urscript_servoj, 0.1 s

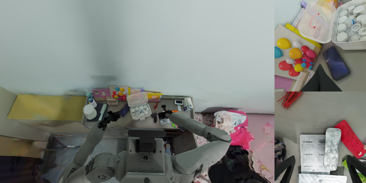R joints -50 -61 89 107 -105 -34 -43, 473 -239 40, 27 6 -96, 25 -97 0, 89. L joints -28 45 1 -126 -6 12 28, 439 226 209, 70 -54 -46, -71 -44 -55, 0. Camera 38 44 1426, 46 1 -89, 3 -100 1
servoj([-0.8687, -1.0649, 1.5553, 1.8681, -1.8377, -0.5870, -0.7465]) # right
rq_move(3) # right
servoj([-0.4902, 0.7925, 0.0151, -2.2051, -0.0971, 0.2038, 0.4833]) # left
rq_move(255) # left

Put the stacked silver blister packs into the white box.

rq_move(1) # right
servoj([-0.4972, 0.7951, 0.0176, -2.2081, -0.0973, 0.2010, 0.4855]) # left
